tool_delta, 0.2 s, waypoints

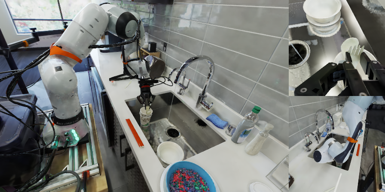R 53 611 774, 14 64 -76, -99 1 -17, 22. Camera 774, 3 55 83, 100 -5 0

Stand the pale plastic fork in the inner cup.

R502500499500500500478
